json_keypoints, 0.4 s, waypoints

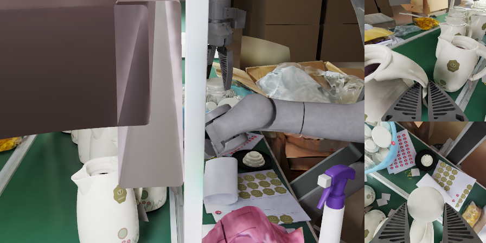R 412 -43 319, -1 0 -100, -58 82 0, 84. L 636 251 161, 53 -56 -64, -72 -69 1, 12. Camera 577 1222 714, -5 -92 -38, -100 5 0
{"right": {"points": [412.5, -42.7, 438.9, 441.9, -85.3, 318.9, 381.9, -0.7, 319.0]}, "left": {"points": [572.5, 317.9, 238.0, 624.3, 240.2, 160.9, 647.1, 262.0, 160.7]}}

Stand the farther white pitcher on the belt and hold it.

{"right": {"points": [411.9, -42.5, 438.9, 434.6, -75.6, 318.9, 388.1, -10.0, 318.9]}, "left": {"points": [562.0, 319.7, 282.9, 618.6, 247.2, 205.2, 633.0, 261.0, 205.4]}}
